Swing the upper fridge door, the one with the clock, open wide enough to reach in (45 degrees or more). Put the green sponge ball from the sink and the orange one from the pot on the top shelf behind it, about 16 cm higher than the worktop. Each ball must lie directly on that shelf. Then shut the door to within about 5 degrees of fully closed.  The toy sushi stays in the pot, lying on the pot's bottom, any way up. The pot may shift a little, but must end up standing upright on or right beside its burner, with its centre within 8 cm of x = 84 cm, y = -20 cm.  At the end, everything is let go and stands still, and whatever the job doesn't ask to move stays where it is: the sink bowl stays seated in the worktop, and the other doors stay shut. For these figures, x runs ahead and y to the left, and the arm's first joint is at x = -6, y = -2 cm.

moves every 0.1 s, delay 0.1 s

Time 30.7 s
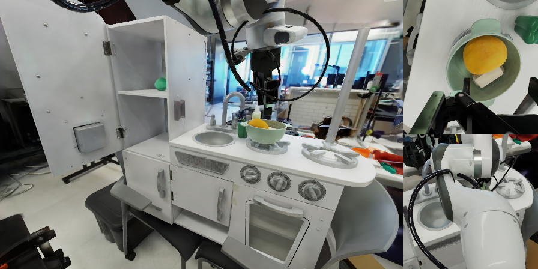C519 R550521374520596521505478597074e450467276

R498500500
R498500500
hold
hold
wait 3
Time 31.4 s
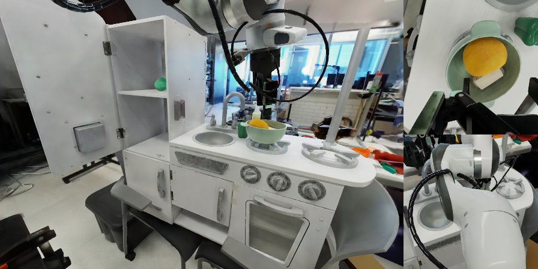C519 R549522374520596521505478597074e450467276

hold
hold
R499507499
R500515499
R500522500
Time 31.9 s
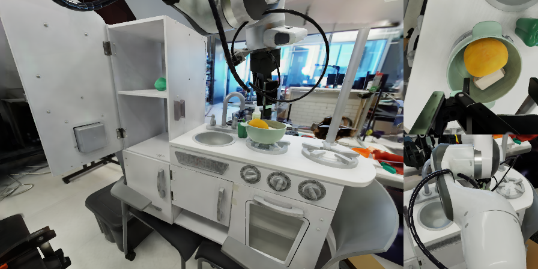C519 R549522374519596520505478598074e450467276

R502525501
R502524502
R502522502
R502519503
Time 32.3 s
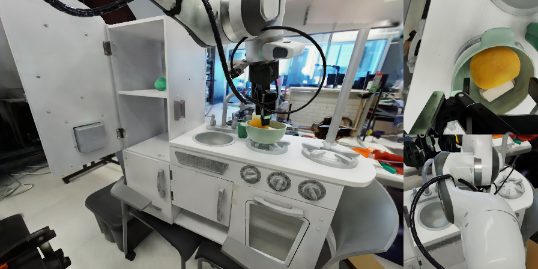C519 R549530373518596520505479598074e450466275

R502517503
R502516504
R502515504
R503511504
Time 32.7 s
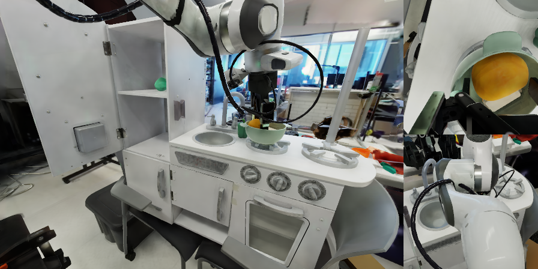C519 R548535373518596520505479598074e450466276

R503506504
R504503505
R504501505501500497500
R504501505501500497500
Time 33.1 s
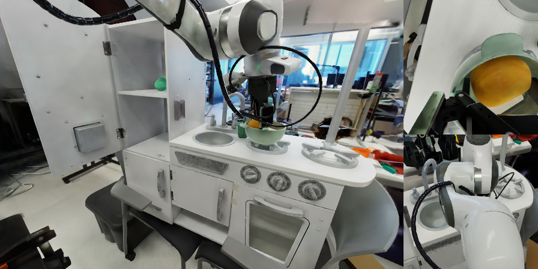C519 R548537372518596520505479598074e450466276

R504501505
R503501504501501498460
R502501502500501498460
R502501501500501499460
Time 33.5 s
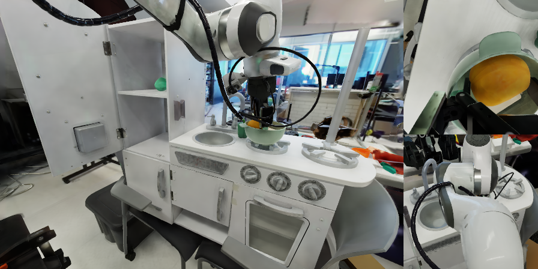C519 R549537373519596521505478597067e450466276

R502501500500501499460
R502501499500501499460
R501501499500501500460
R500501499500501500460
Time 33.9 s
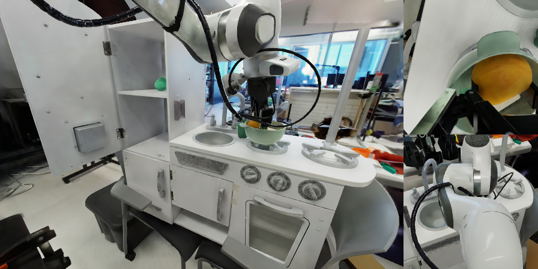C519 R549537374520596521505478597056e450466276

hold
hold
hold
hold
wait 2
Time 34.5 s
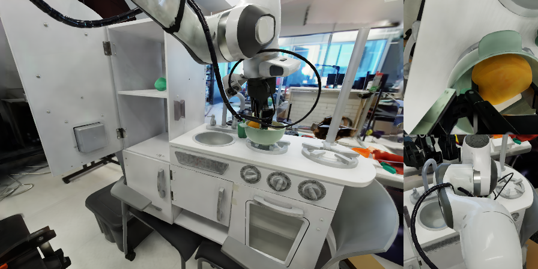C519 R549538374520596521505478597056e449466276

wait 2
R499486500
R500473500501500499490
R498453500502499498490
R496439498503499497490
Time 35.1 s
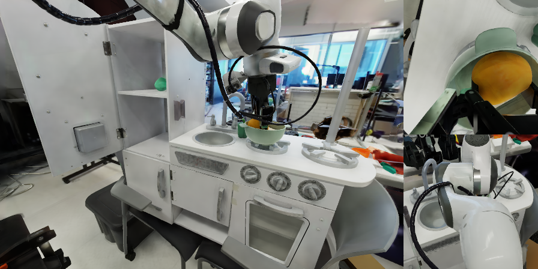C519 R550534374521595522505476597056e449464275

R481443494502495497490
R467453489501492497490
R446468483500486496490
R450483482499486497490
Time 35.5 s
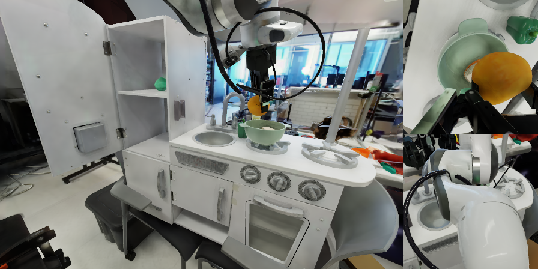C519 R547518375525593527501472596056e445453272

R434488477499482496490
R421489473499478495490
R408486470499474493490
R398482468499472492490
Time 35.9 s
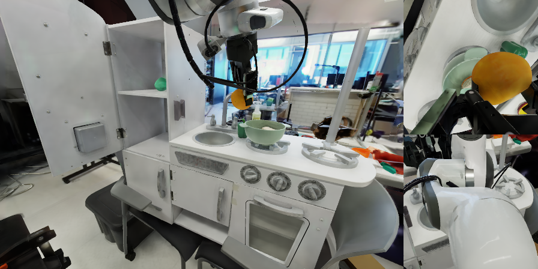C519 R531513372525592532486471595056e434436264

R394479466499471491490
R394477467500470490490
R396477470500470489490
R398478482501469488490
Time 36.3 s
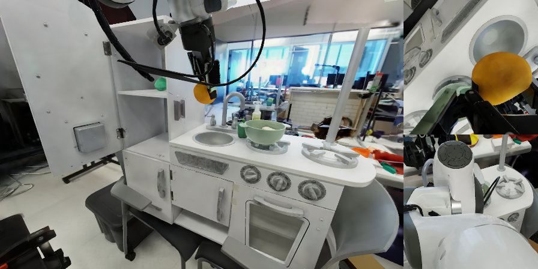C519 R503508366522590539461472588056e420420250

R400478494502468487490
R404478511503467486490
R409478524503467485490
R415479537503467484490
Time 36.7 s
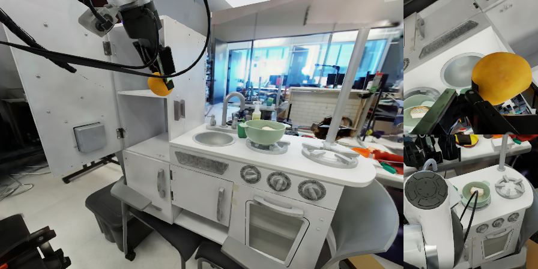C519 R474503365519586547435476572056e406413238

R420479546504468483490
R438482555506472484490
R455485562508476485490
R484492574512484486490
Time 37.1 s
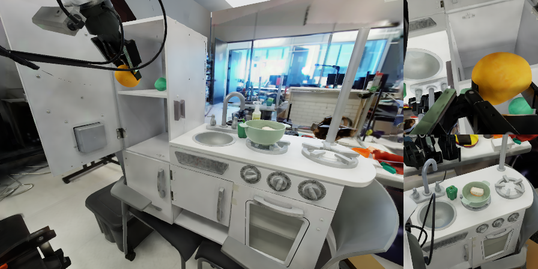C519 R449498376516581557415482550056e402412237

R506497588516489488490
R523504597519494490490
R532509601521496492490
R531513590519497494490
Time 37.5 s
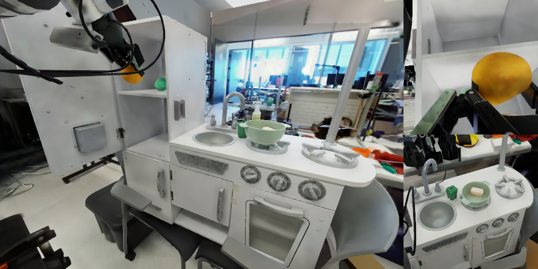C519 R448496394519569570410484540056e406416248

R528514578517497495490
R519512560511497496490
R513509545507497496490
R508501533504497496490
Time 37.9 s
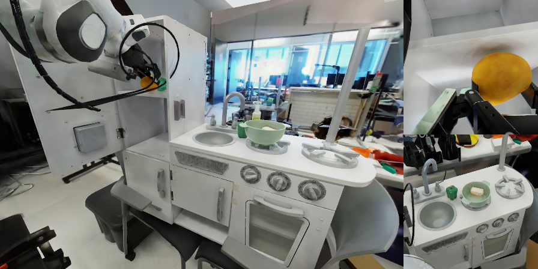C519 R455503410520558579409481538056e415425264

R504495525503497496490
R501492520502497496490
R499493518502496497490
R499494517501496497490
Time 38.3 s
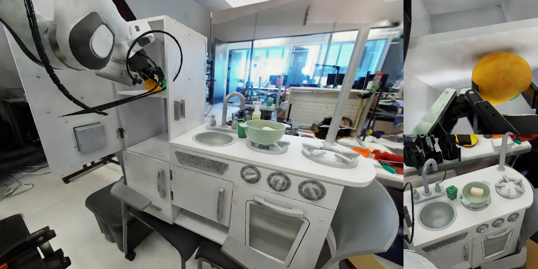C519 R457504414521556580409481538056e416428267

R499495516501496497490
R500496514501497498527
R501497511501498499527
R502498507501499499527
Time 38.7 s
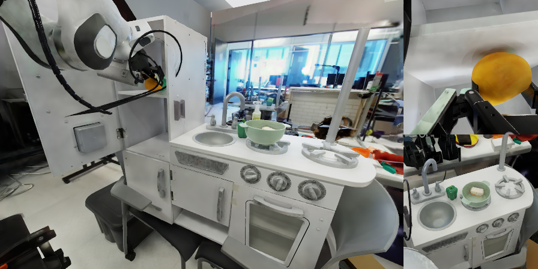C519 R456503416520555581408482535059e417429268

R502498503500500499520
R501499500500500499512
R499499498
R499500497
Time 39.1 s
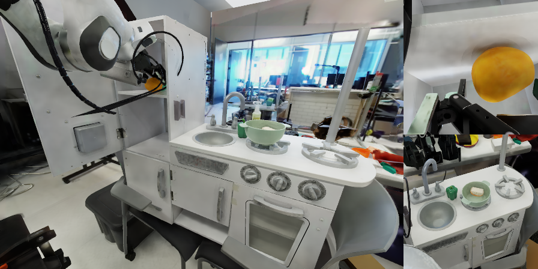C519 R457503418520554582408482534083e418430269

R499500497
R499500497
R499500497
R499500497
R499500497
R499500497
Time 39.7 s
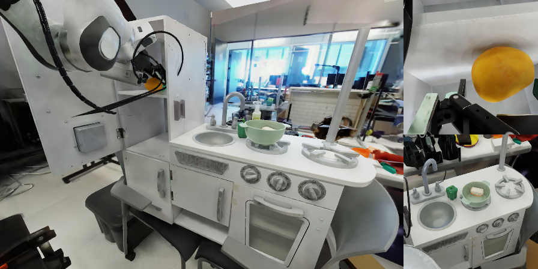C519 R457503418520554582408483534083e417430269

R499499497
R500499497
R500499497
R500499497
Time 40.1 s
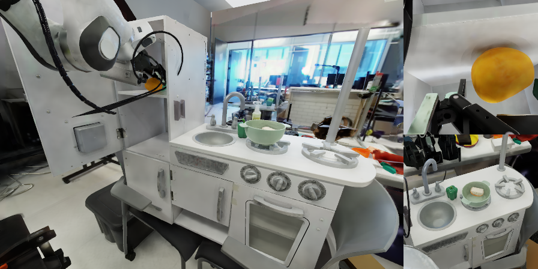C519 R457503418520554581408483534083e417430269

R499499498
R499499498
hold
hold
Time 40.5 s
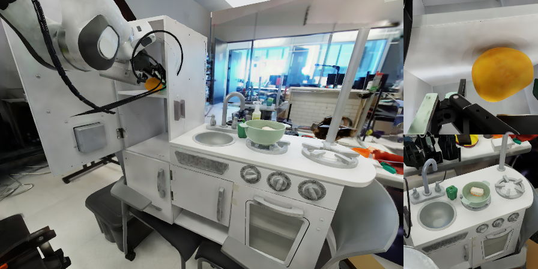C519 R457503418520555581408483534083e417430269

hold
hold
hold
R496495489497502501494
R492491477494504502494
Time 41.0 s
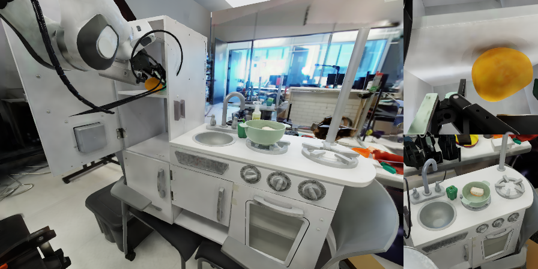C519 R457503417521555581408483535082e416429268

R484486453487505503495
R475483433481505504500
R469483413477504505489
R466486400474502505489
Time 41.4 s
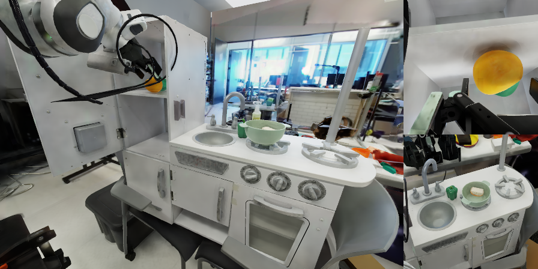C519 R454499408523563574409487540076e408423261

R462492394474500504481
R459496394475500503490
R450497402480502502482
R442496410483503501491
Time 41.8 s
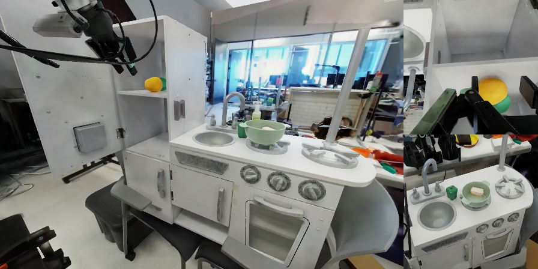C519 R443495381520580557410492543055e401412237

R434495418487505501484
R430494423490506500492
R431492426492507499486
R433491427493507498493
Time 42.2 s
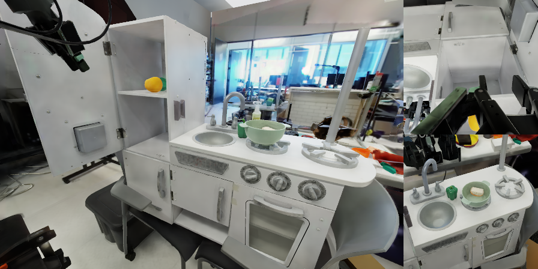C519 R422495358518587546412494547038e397410215

R434490433493510497485
R433489438494512497492
R430488461496518496485
R426489481497523497493
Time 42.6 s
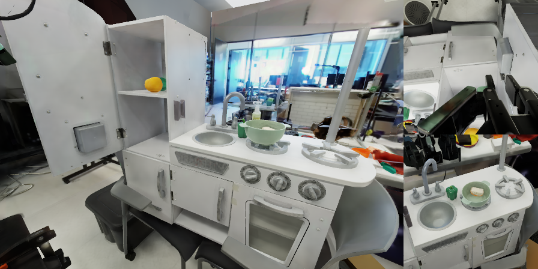C519 R399493339521590538416497554022e392413198

R425491511499530497479
R424492535499534497486
R437493555499536496488
R450495569499536496500
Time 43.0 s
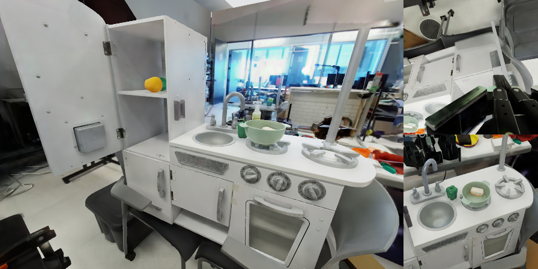C519 R374490335533589532433498574002e386413201

R478497579499535497500
R500498585499533498500
R525499587499531498500
R541499586500529498500
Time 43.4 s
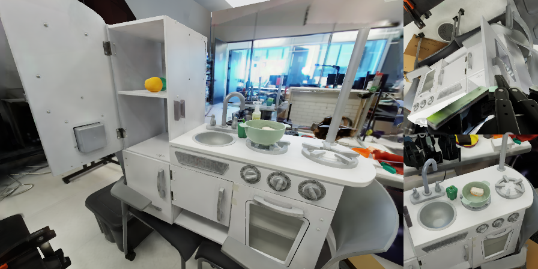C519 R366489351545587520459500591000e386411229

R540499573500524498500
R535499559500520498500
R521497540500513499500
R511494525501509499500
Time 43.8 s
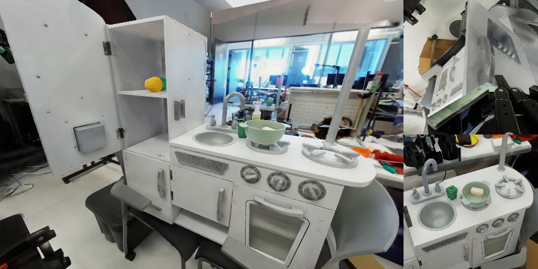C519 R376490369549586510479501598000e390417252

R506492515501506498500
R505491510501504498500
R504492509501503497500
R505494509501503498500
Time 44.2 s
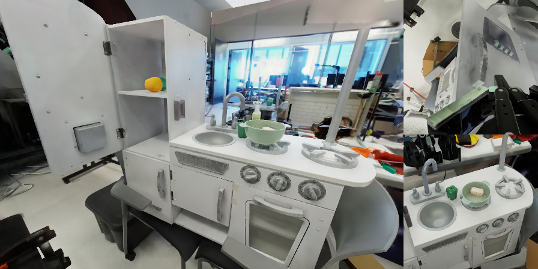C519 R377490371549587508483501599000e391419257

R504496509501503498500
R503498508
R501500505
R500500502
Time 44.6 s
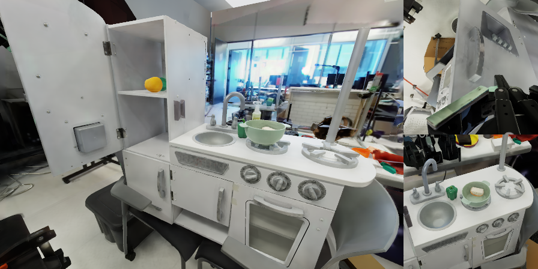C519 R379489373551586507485500599000e391420259

hold
R500498499
R500498498
R501499498
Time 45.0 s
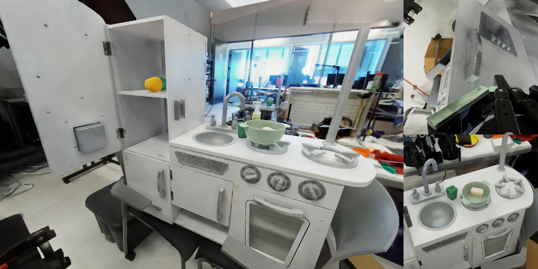C519 R378489374551586507486500599000e391421260

R501499498
R502500498
R502499498
R502499498
R502500498
R502500498
R502500498
R502500498
R501500498
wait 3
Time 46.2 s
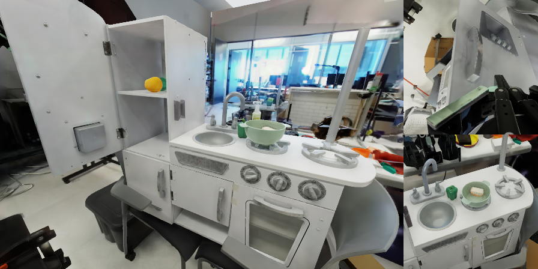C519 R379489374551586507486500599000e391420260

hold
hold
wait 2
R507500497
R514500493
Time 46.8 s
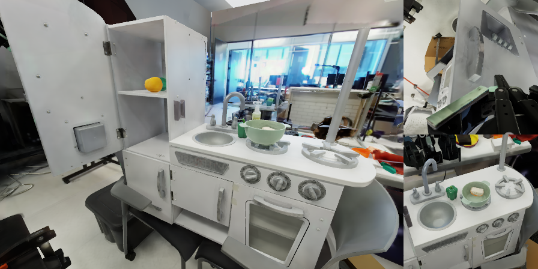C519 R379489373552585507486501599000e391420259

R521500490
R524500487500500502500
R527501482500496502500
R529501478499491502500
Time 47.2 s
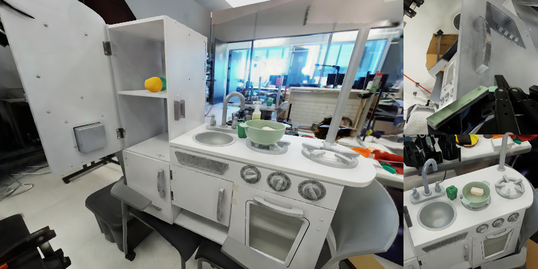C519 R385489371553585507487500599000e392418255

R538501474499486502500
R545500470500482502500
R554499469500480501500
R558498469500480501500
